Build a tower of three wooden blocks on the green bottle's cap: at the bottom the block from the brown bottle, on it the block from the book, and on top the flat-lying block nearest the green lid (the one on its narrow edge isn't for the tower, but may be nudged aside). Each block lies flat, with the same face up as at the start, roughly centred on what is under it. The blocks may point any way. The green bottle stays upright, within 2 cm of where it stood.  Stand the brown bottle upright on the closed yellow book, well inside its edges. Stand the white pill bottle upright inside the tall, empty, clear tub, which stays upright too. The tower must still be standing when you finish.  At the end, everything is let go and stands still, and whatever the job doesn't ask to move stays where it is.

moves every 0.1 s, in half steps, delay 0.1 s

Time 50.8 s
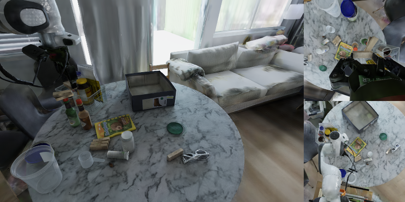C535 R410582397500600499424500565073e365475294

hold
R472500506
R443500510
R427508513
R422516512
R441528504
R462536497
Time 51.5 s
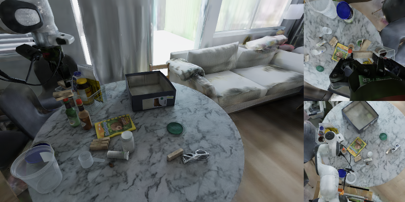C535 R401583400500600499423501563073e364475294

R483538496
R493536499504504500490
R496528500506504499490
R496520502506504499490
R496512502506502499490
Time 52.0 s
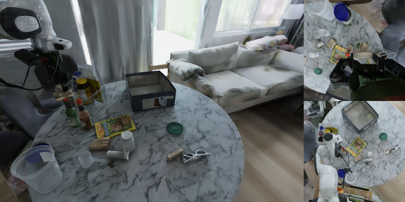C535 R398587399499600497423501563073e364475296

R496510502506502499490
R496508502506502499490
R496510500506502499490
R495508498
R495506498
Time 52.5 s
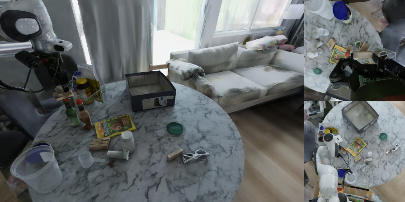C535 R399589400500600498423501564073e364475296

R495502498
R496500500
R495498498502502499515
R497498497500502500515
R497496497500500500515
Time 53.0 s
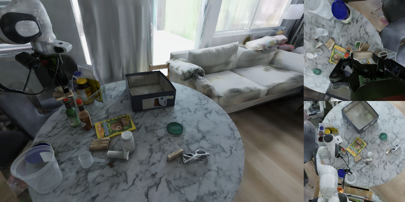C535 R398590400500600499423500564073e364475296

R498496496500500500510
hold
hold
hold
hold
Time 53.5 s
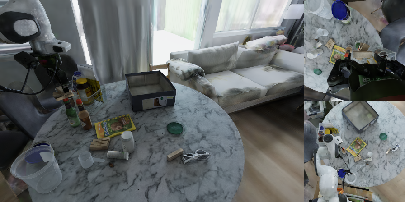C535 R398589399500600500424500564088e364475295

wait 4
R500486500
R500470500
R506444499500516500494
R512422497498532501494
R524430494498546501488
R534448492499552503493
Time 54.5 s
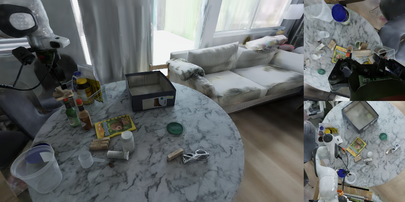C535 R398585399501600500427500569082e363475293

R543476488499556503488
R547496488497558503494
R547508488496558502488
R546514491496558502493
R544522491496558502489
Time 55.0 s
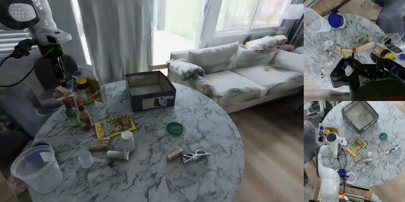C535 R406579396501600501458499591064e363474290

R544528491496558502495
R534524498498540501500
R531524502498536501500
R528524503500534500500
R528524505500534500500
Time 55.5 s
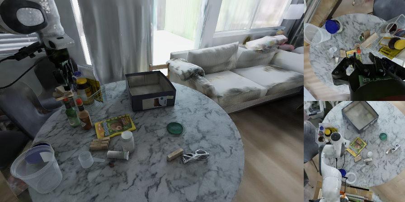C535 R411582394500600499485500599055e364474291

R524522505502526499500
R520524506502520499500
R516524506500518500500
R515526504500518500500
R516528506499516498500
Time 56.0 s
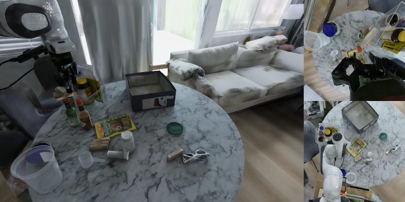C535 R414584393500600500501500600055e365475293

R514524507501512497500
R513518505501508497500
R513514505
R513510505
R513508505
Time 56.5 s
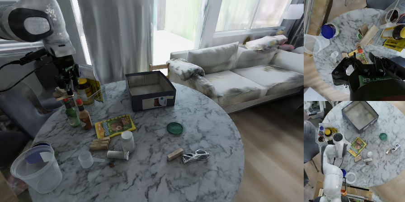C535 R414587394499600500508500600055e366475294

R511508506
R511508504
R506506504
R503504503
hold
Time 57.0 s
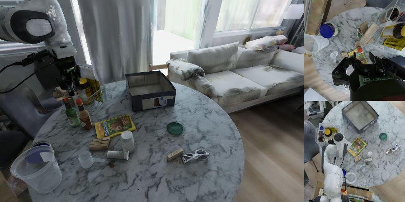C535 R415588394500600500509500600055e367475295

hold
R501496502
R503496501
R503496501
R503496501
hold
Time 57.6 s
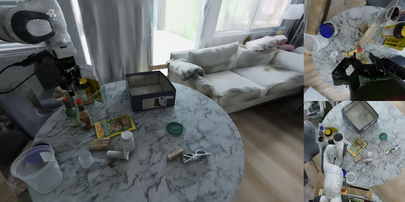C535 R416588394501600500509500600055e367475295

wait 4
R499514498
R498530496
R498544496499500503496
R498554496
R498560496500500500495
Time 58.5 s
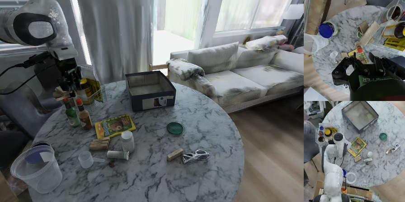C535 R416590394500600499509501600055e367476296

R498564495
R498548495
R498530495
R498514496
R498506496
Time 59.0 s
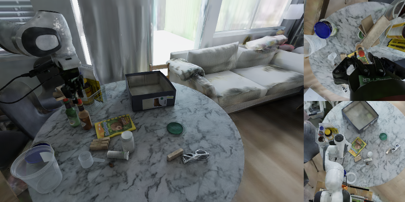C535 R416599394500600498509502600050e370477300

R498504495
R498504495
R498502495
R498500496
hold
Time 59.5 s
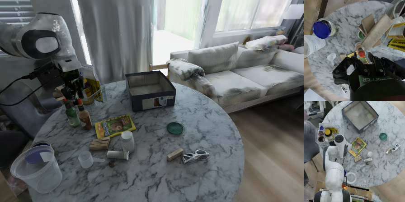C535 R416601394500600499509501600050e370477300

hold
R497498499500500500460
R497498499500500500460
R498500501500500500460
R498500501500500500462
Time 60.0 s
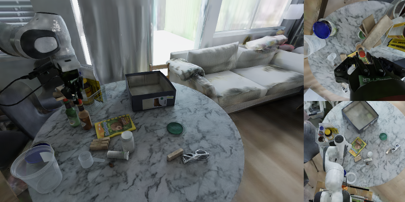C535 R416600393500600500509500600034e370477300

R498502501500500500471
R498502501500500500477
R498502501500500500477
R498502501500500500477
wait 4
R500486500
R500470500
R505442498
R513416494
R537408486
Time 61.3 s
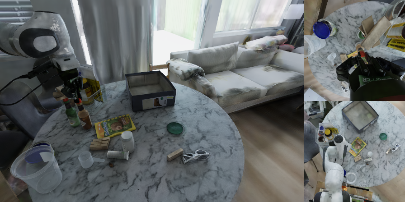C535 R415598394501600500509500600024e369476299

R559410481
R580432473
R594452470
R599470467497496503490
R600478469497494503490
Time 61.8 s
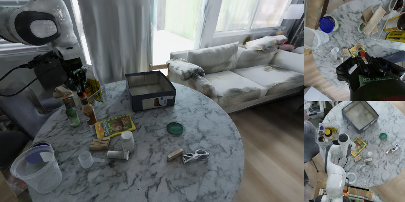C535 R426588389502600501511499599024e368475294

R600482474498494505490
R598484479498494505490
R572486490498494505490
R557482497498494505490
R545478504498494505490
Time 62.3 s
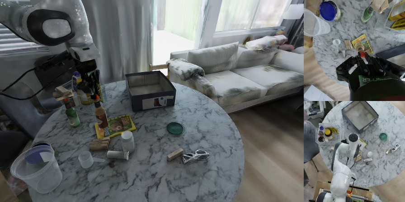C535 R441587383502600501512499599024e371476294

R529484522498494505490
R520490535498494505490
R512498543498494505490
R506502543498494505490
R503502542498496505490
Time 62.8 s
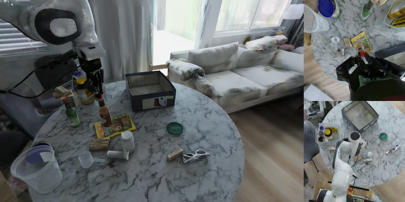C535 R445586384502600501511499599023e373476297

R505498535498498505490
R506494533
R506494533
R504494533
R504496533
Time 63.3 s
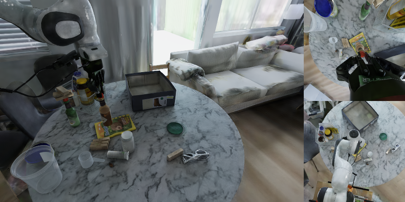C535 R444589389502600500509500600023e375478300

R503494527
R505492522
R506488519
R507486516
R506486515
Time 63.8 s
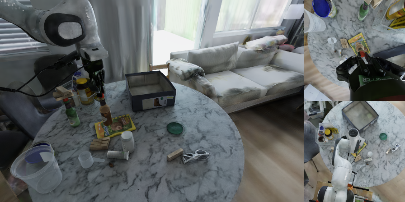C535 R444589391502600500509500600023e376478302

R504490514
R501494508
R500498504
hold
hold
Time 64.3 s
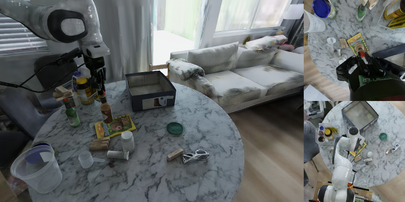C535 R445588393500600499510501600023e377479303

hold
hold
hold
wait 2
R524512505
R548524510
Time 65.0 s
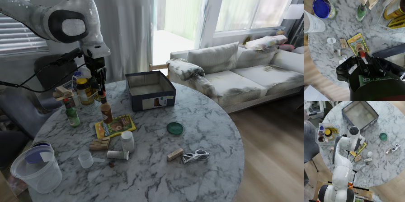C535 R445588393500600499510501599023e377479304

R551542512
R548558514
R532556514
R522546514
R515528513
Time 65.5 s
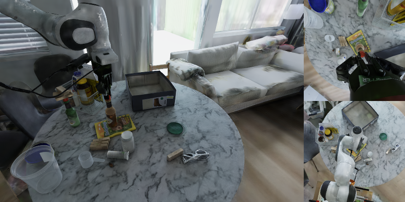C535 R451595393499600498510502600023e381482308

R512512512
R511504510
R511502510
R510502509
R508504508
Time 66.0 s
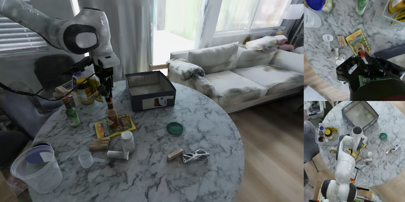C535 R451597394499600499510501600023e383483309

R504506505
R501506502
R498504501500498500527
R498502501500498500527
R498500501500500500527
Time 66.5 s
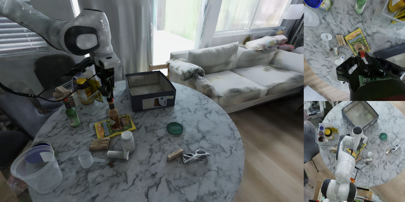C535 R452598394500600500509500600023e383483310

R497500499500500500519
R497502497500500500510
R498504495
R498504495
R498504495
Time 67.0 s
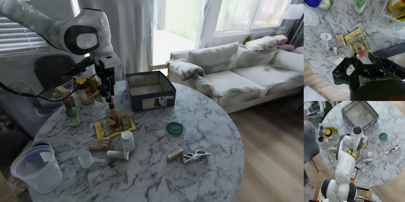C535 R453598395500600500509500600050e383483310

R496504495
R497502497
R497502497
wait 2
R499482498
R499466498
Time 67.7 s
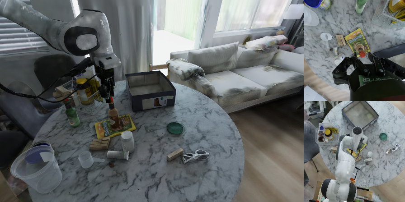C535 R452598394500600500509500600050e383483310

R502436495499496503500
R505412487498490505500
R519416463496484511505
R532428444495478513505
R546460425494476516508
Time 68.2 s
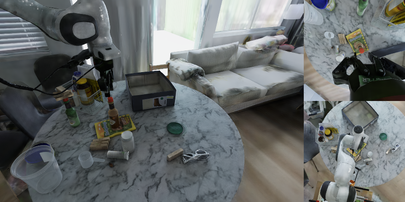C535 R453588392499600500503500600053e381481307

R551488418494474516500
R552512420494472516507
R549526424495472518500
R546538430495472518506
R545548434495472518500
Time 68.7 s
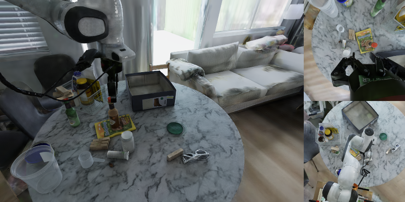C535 R462587377491600498486501599062e383481303

R544554437495472518507
R544556441494472516500
R533538461495480513500
R532536468495482513500
R528532475495484513500
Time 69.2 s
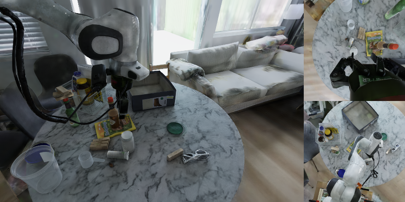C535 R469596366485599495471501596069e389483305

R528530475496484511500
R524526481496488511500
R521524484495490509500
R518522490497492508500
R516520493497494508500
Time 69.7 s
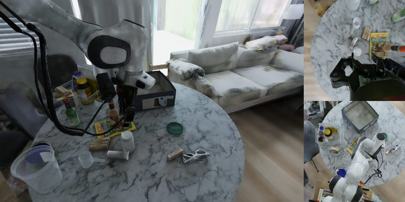C535 R472603361481598492462500593069e393486307

R515518494497496508500
R516516493496496506500
R516516493496496506500
R515516494496496506500
R515512495498496505500
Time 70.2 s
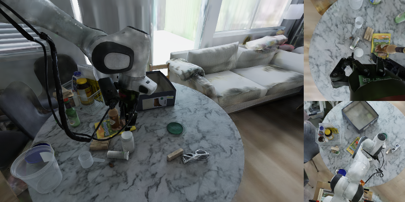C535 R473606360480597491459500591069e395487308

R514508498498498505500
R513502499
R513500501
R512498501
R512498501
